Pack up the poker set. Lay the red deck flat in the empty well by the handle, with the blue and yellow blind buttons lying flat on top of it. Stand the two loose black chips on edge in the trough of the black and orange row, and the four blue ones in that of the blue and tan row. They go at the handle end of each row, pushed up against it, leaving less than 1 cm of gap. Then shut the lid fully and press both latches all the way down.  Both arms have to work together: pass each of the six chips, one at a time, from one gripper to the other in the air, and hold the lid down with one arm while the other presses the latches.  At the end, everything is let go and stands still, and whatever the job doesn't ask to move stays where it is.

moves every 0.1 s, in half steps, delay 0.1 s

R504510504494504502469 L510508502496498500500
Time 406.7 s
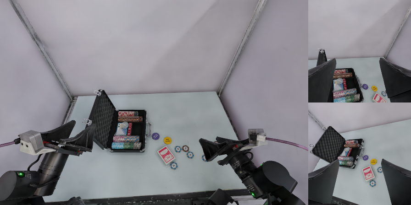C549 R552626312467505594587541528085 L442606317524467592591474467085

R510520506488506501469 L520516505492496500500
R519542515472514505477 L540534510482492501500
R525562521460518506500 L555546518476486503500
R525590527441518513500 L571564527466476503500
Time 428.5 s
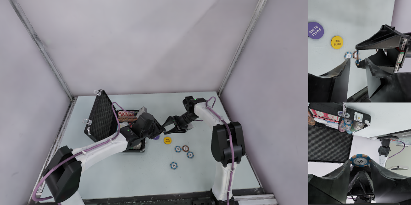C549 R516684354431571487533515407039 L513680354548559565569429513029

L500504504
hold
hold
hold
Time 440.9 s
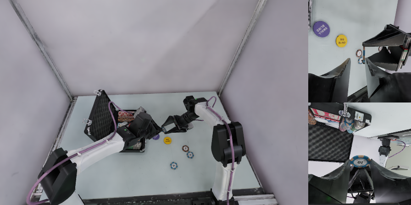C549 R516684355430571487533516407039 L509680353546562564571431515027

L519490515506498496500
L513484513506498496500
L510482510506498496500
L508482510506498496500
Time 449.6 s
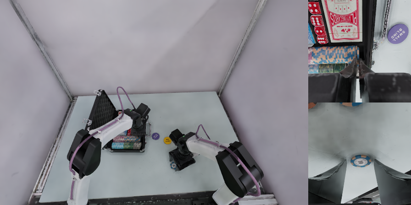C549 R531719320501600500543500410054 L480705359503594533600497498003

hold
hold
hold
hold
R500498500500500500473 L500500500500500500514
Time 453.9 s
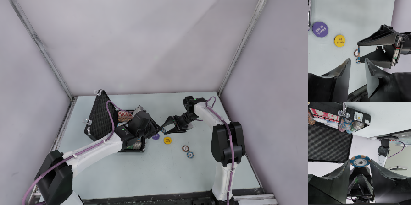C549 R516684354431571487534516407039 L508676352546560566570430514027

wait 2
L504504502
L508508504
L518518509
L526526511
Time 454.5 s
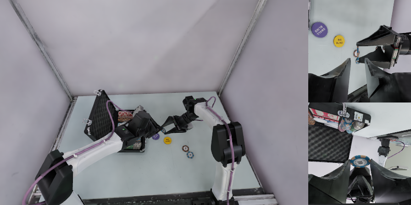C549 R516684354431571487534516407039 L508676353546560565570430514027

L526526511
L522520511
L514506509
L508498508
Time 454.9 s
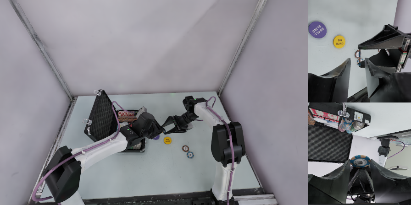C549 R516684354431571487534516407039 L512681354546561564571431514027

L506494506
L504496504
L502498502
hold
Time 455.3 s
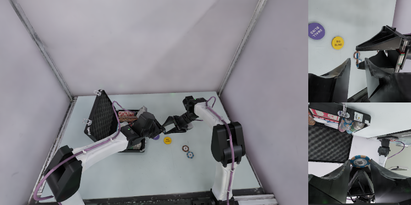C549 R516684354431571487534516407039 L512680355547560565570430514027

hold
hold
hold
L500504500
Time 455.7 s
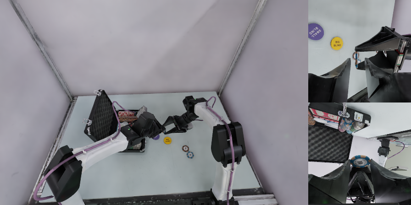C549 R516684354431571487534516407039 L512679355547559566570430514027

L498504500
L500504500500500500473
L498502500500500500473
L498502500500500500482
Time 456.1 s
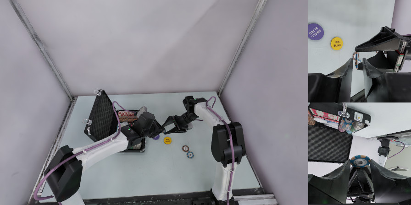C549 R516684354431571487534516407039 L512680355546560566570430514003

hold
hold
hold
R500502500500500500524
R500502500500500500524
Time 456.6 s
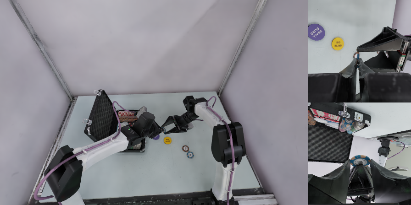C549 R516684354431571487534516407040 L512680355546560566570430514003

R504500502500500500520 L498498496
R508498502 L492498492
R522498503500498498500 L482500491496504506498
R534498505502496496500 L470498489493506512498
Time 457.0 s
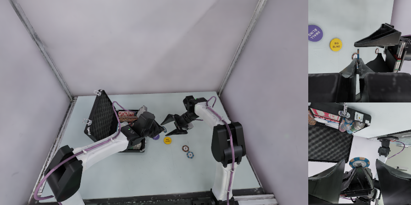C549 R516683355431571488533516407062 L513679355547558567569429513003

R562504505504492490500 L452502492489510526498
R582514502507486484500 L436504493484516539498
R610530495507478474492 L414508504479522557498
R631544488507472466492 L399520510473528573498
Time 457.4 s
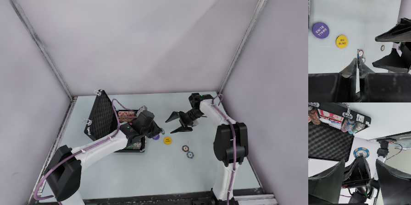C549 R525680357433574491535520408061 L509679355545564562575435513003

R657562481510464454494 L390560507464532587498
R673572472512458446500 L380598495456536596498
R688576468515452441500 L379608483454534592498
R694576468515448439500 L381598477458530582498
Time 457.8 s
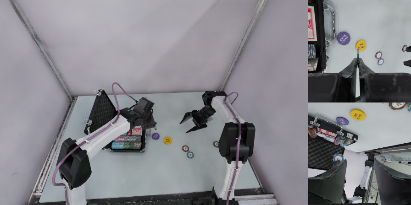C549 R547684357450586493547520414054 L500682362529581551592462507003

R693576470517446439500 L395572477469524565498
R693574474517446439500 L411552482478518549498
R677578478516450445500 L431534485485512533498
R661580479514454449500 L446522492489506524498
